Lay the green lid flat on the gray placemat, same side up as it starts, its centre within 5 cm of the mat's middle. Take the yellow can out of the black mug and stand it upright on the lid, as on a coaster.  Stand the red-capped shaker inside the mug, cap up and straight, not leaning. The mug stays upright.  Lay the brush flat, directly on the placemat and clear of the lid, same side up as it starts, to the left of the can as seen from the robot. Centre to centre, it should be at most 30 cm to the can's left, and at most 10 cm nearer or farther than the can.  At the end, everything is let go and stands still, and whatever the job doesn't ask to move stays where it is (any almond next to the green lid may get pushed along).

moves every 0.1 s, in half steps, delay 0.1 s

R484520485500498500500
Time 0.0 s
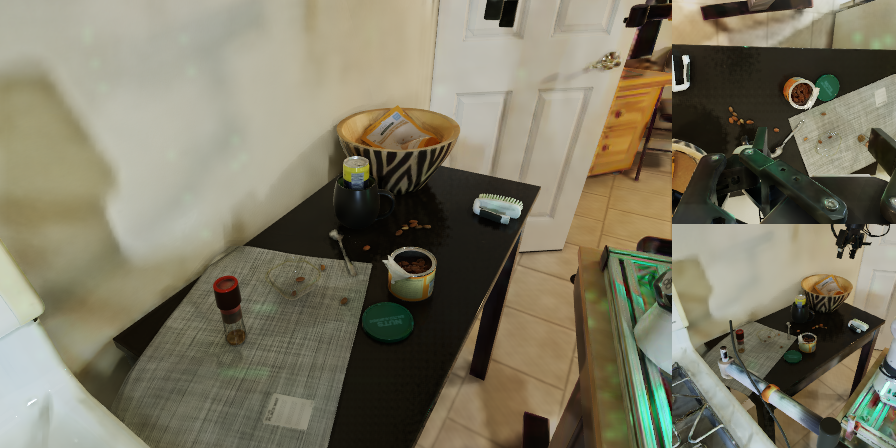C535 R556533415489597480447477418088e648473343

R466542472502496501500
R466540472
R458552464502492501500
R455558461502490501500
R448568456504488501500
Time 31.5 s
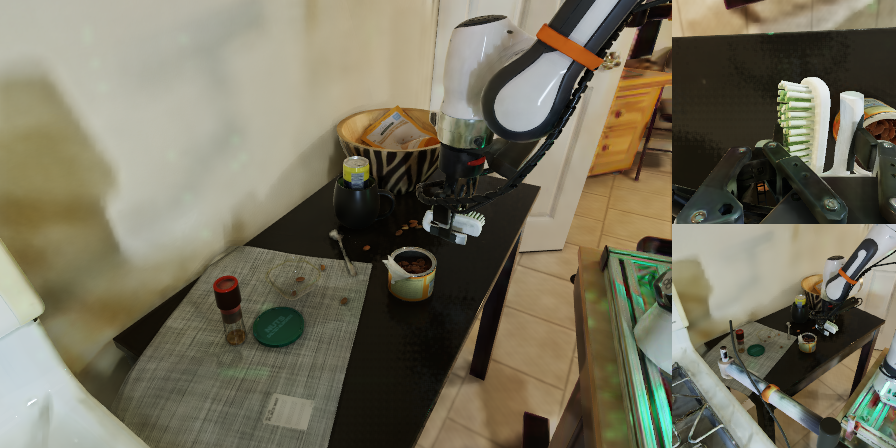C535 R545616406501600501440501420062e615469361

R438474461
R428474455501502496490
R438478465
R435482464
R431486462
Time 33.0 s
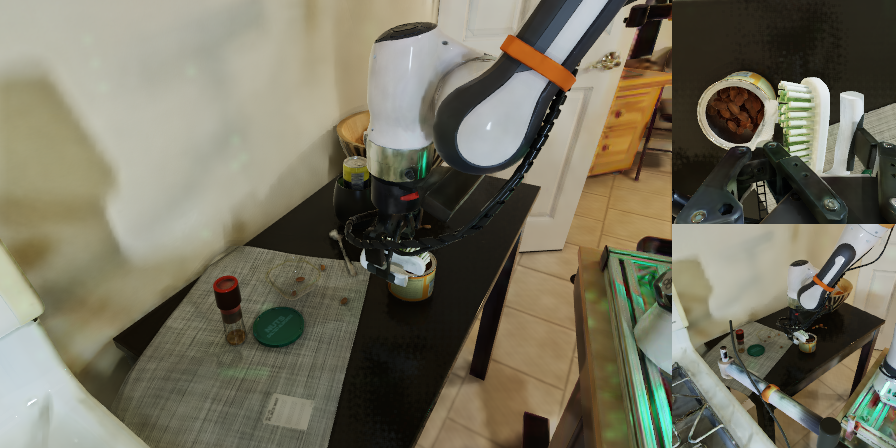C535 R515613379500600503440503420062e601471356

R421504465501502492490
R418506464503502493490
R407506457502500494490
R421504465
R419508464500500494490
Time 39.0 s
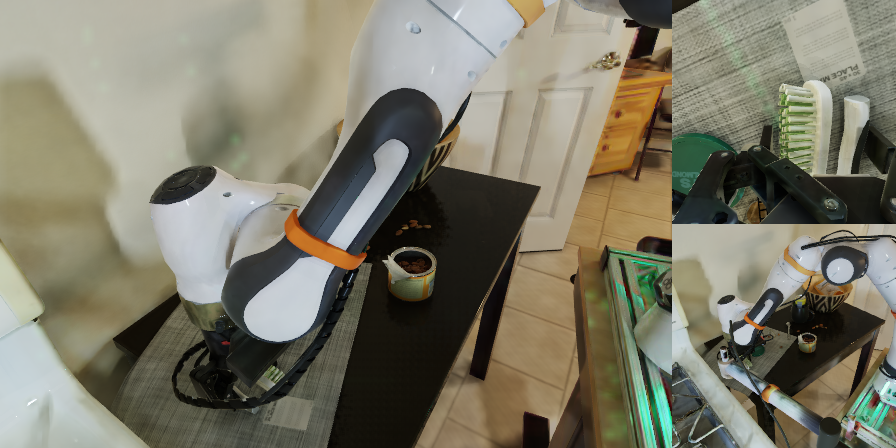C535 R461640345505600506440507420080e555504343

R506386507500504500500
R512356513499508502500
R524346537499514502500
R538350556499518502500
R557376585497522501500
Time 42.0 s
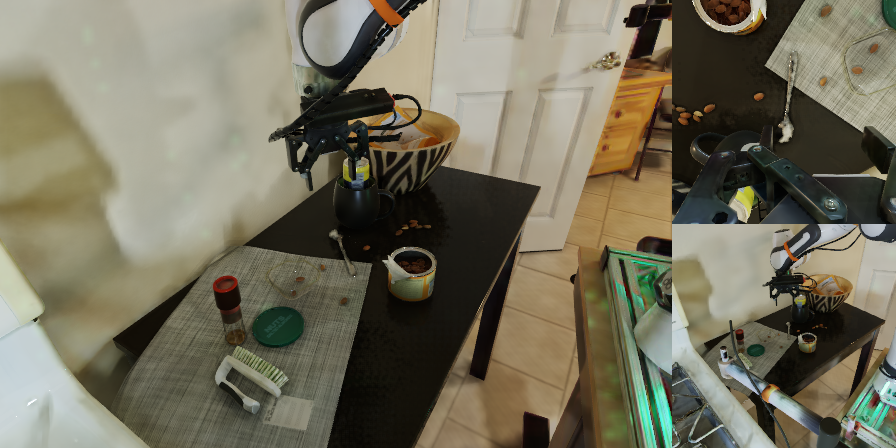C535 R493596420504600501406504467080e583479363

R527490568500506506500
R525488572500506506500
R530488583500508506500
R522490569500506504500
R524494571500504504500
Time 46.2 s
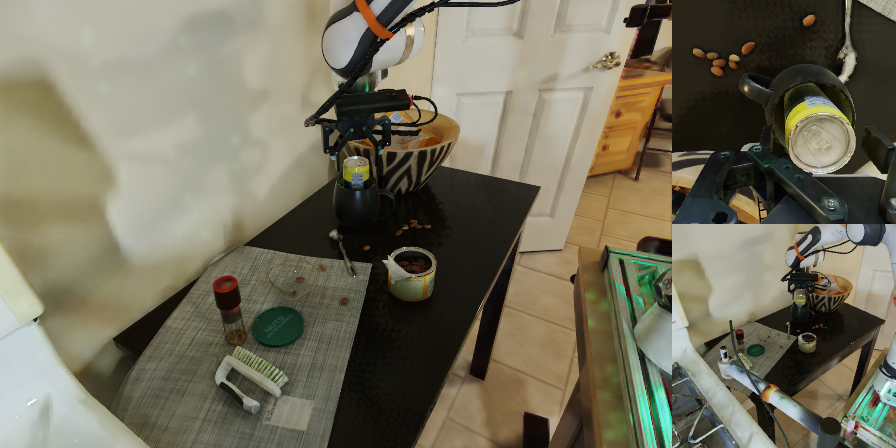C535 R505606454501600500402501481080e577486375

R497510501
R496506499
R496504499
R496502499499500502460
R498502499499500502460
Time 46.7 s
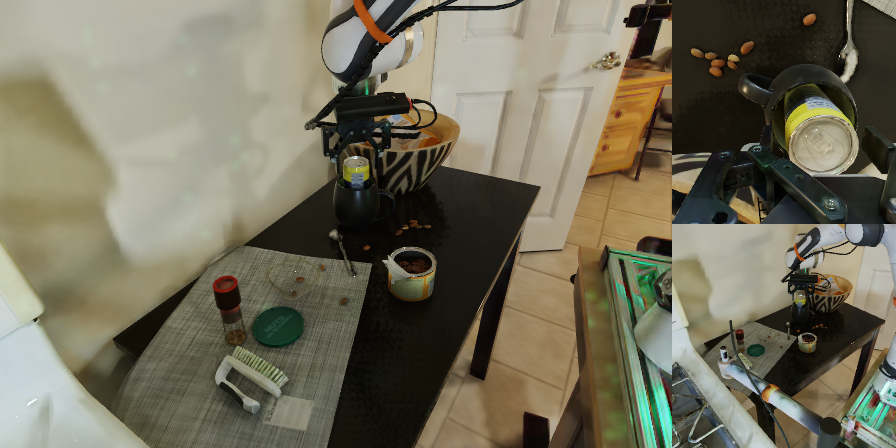C535 R505607454501600500402501481078e577486375

R498502499499500502460
R500502500500500500469
R500502500500500500478
R500502500500500500478
R500502500500500500478
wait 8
R500470500
R500438500
R500390500
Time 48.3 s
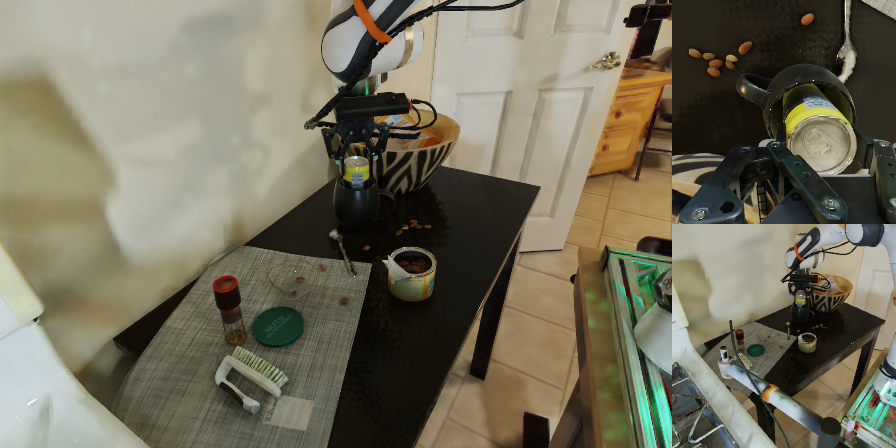C535 R505607454500600500402500482058e577486375

R503344497
R509358493
R516344491499500497490
R519336490500500496490
R517322489502492494490
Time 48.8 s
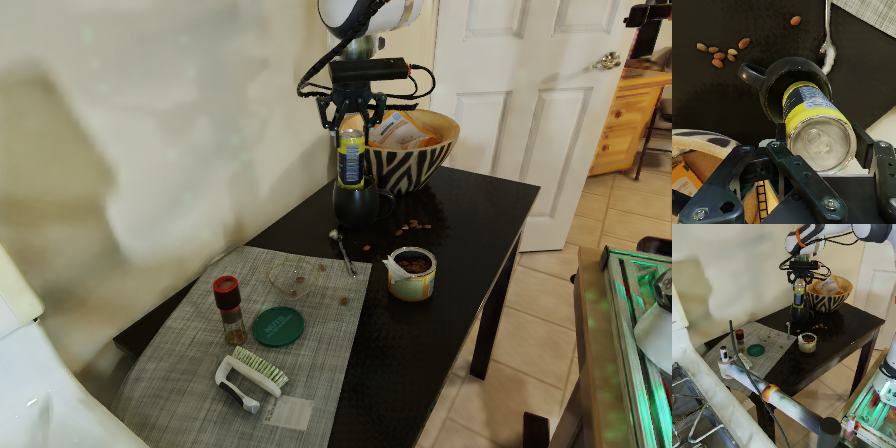C535 R503589455498600499402498480058e582482373

R514358491502494494490
R514354486504488495490
R511356468502480494490
R502346451502472494490
R491370430502472494490
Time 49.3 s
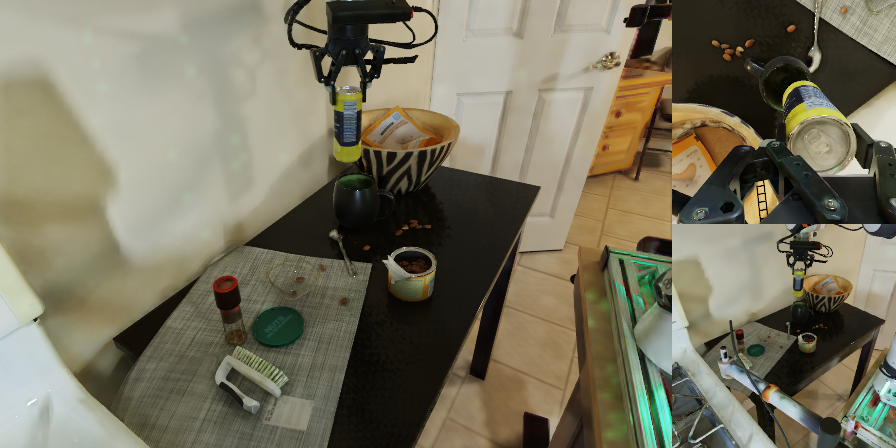C535 R501566452498600499404498471058e588478371

R485402417504472495490
R486432411505474493490
R499456435505482493490
R501476438503482493490
R503488437505480493490
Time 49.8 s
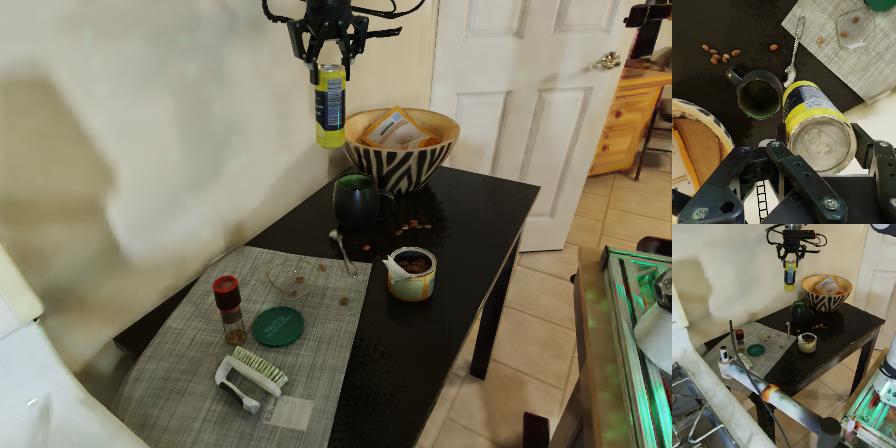C535 R493555438498600498410497456058e590476367

R499496426504476495490
R505494438504482495490
R501496436505480498490
R499500437507478498490
R495506431506474500490
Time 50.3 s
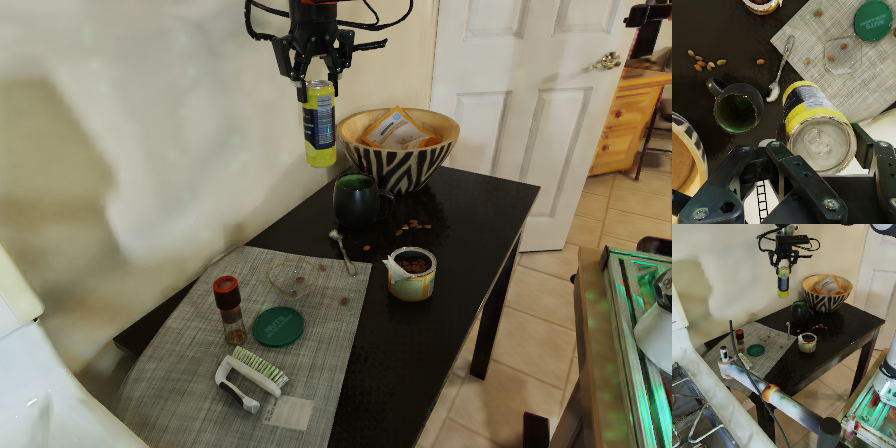C535 R487559424500600497418498443058e589476364

R500500444506480500490
R498502444506480500490
R497502441508478501490
R491506434508474501490
R497500447508480501490
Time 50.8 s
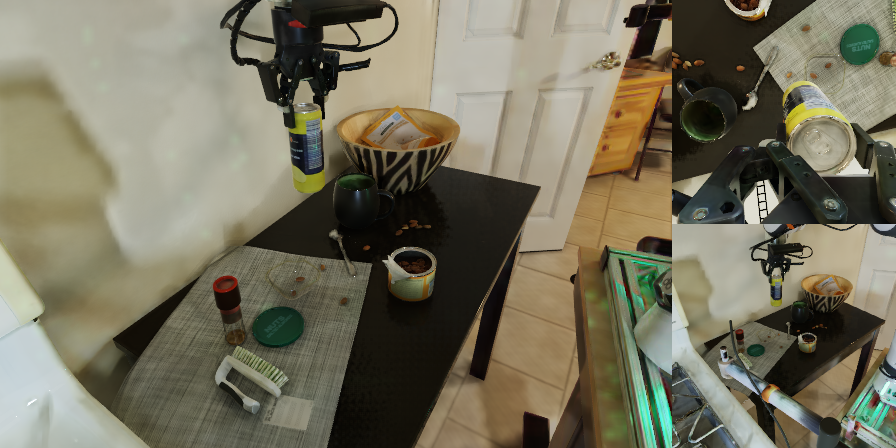C535 R482565413500600497426498433058e588476362

R493502446506480500490
R491504445506478500490
R485510438508476501490
R488506453509480499490
R487512452509480499490
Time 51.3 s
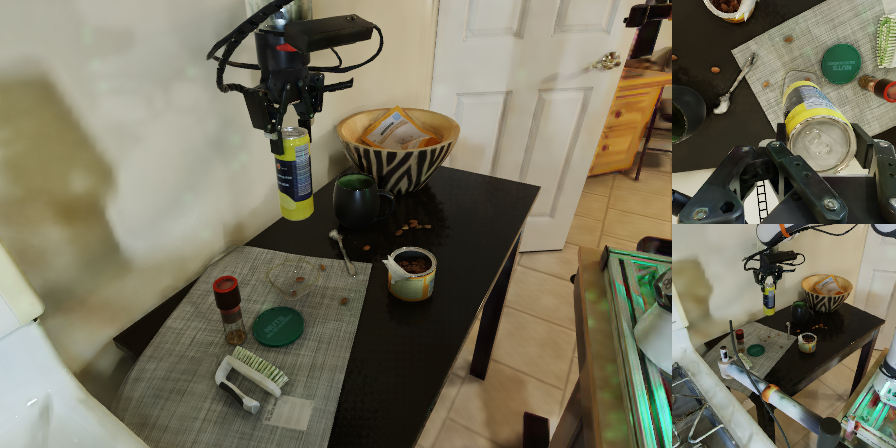C535 R477570399500600496437497423058e587476360

R482518452509478499490
R478524446508476501490
R484516459508482501490
R486522460508482501490
R484526459506482500490
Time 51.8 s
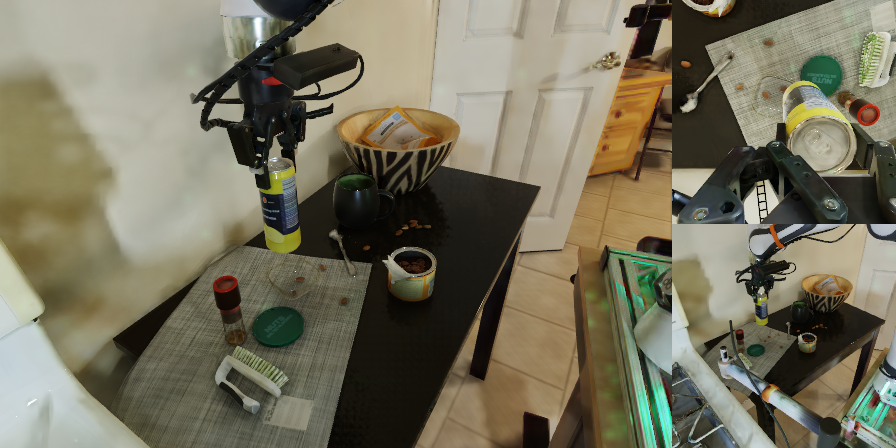C535 R472578386500600497448497415058e583478358

R481534456506478500490
R485524466506482500490
R486534469506484500490
R487542473506484500490
R489546474506484500490
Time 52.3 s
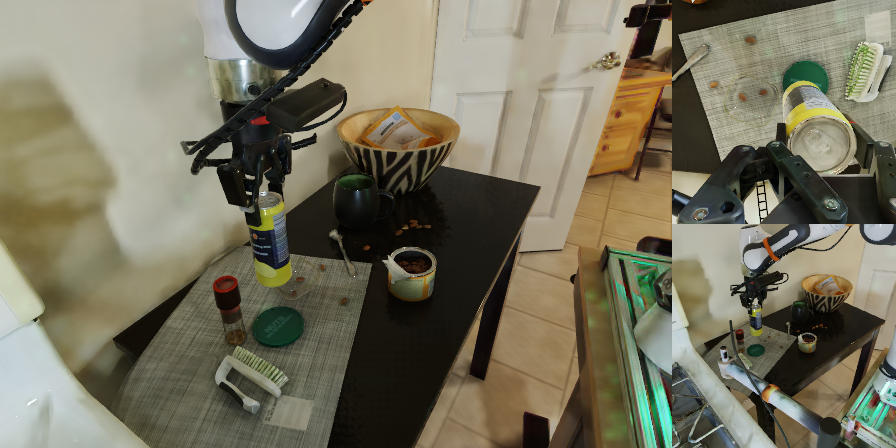C535 R468589378501600497458498409058e578481356

R491540479506486500490
R494534487506490502490
R498524495506492502490
R502516501506494502490
R503508503506494502490
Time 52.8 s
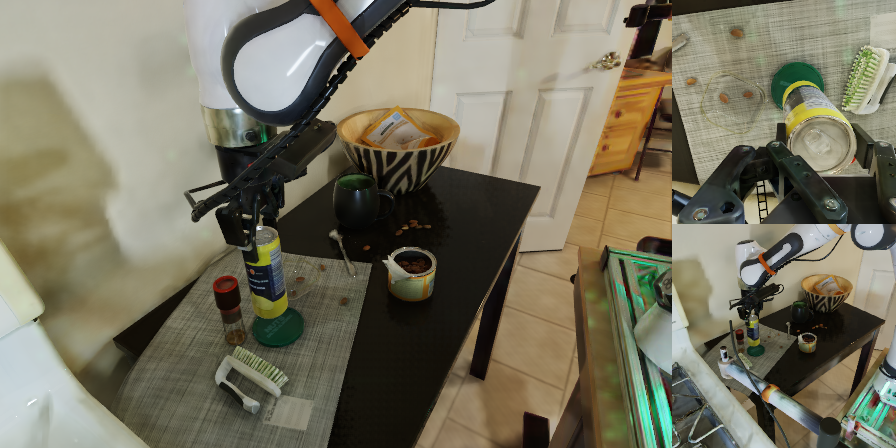C535 R466600374501600498464498407058e573485356

R504502501506496502490
R504498501506496502490
R504496501506496502490
R504496501
R504496501
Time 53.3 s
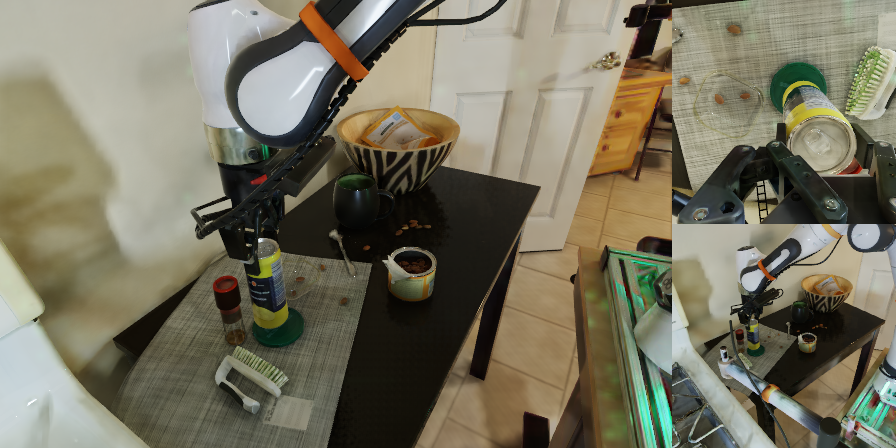C535 R466604374501600498466498406058e571486356

R504492501
R504488501
R503482503
R505478504
R505476504
